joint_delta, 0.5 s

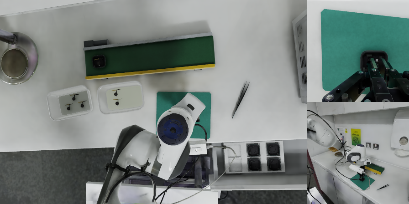R joints 9 2 -28 -133 3 136 -26, 485 -161 35, 1 -1 -100, -9 100 -1, 12. Camera 549 -210 917, -1 17 -99, 0 -99 -17

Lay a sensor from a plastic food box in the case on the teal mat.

R501504497499505497512488
